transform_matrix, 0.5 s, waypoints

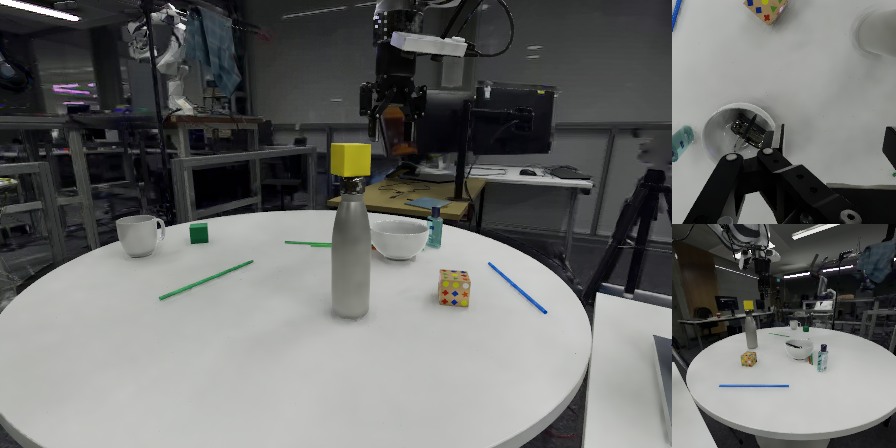R 531 -52 309, 0 0 -100, 44 90 0, 76. Camera 185 591 328, 58 -77 -26, -80 -60 1
matrix: -0.898 0.439 -0.002 0.531 0.439 0.898 0.001 -0.052 0.002 0.000 -1.000 0.309; gripper: 0.076

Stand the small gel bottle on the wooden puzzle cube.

matrix: -0.914 0.405 -0.003 0.546 0.405 0.914 0.006 -0.242 0.005 0.005 -1.000 0.230
